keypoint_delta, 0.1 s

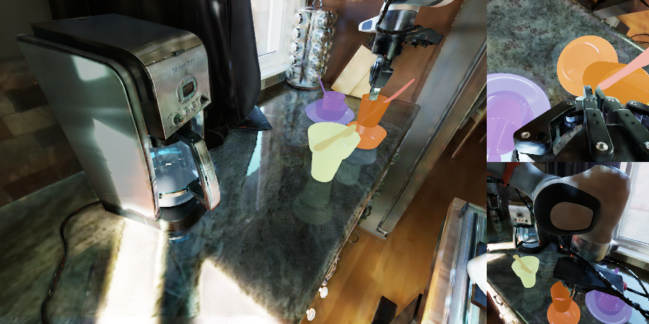R 400 272 694, -4 98 -17, -23 -18 -96, 3. Camera 420, 1 61 79, 100 -1 0

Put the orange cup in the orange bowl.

R503498496503501506506504514
